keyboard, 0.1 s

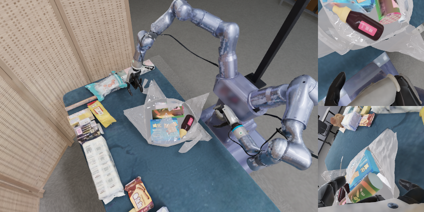R -133 831 679, 20 50 -84, -69 68 25, 87, tips -21 82 132, -38 155 137, -36 84 91, -54 79 83, -68 78 71. L 298 863 530, -36 88 31, 7 -30 95, 88, tips 20 78 135, 30 156 142, 30 73 86, 44 80 72, 60 82 59. Camera 1007, 0 82 58, 100 0 0

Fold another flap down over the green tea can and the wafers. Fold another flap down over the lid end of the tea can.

R> d1 w1 z7 L> a1 r1 s1 z6
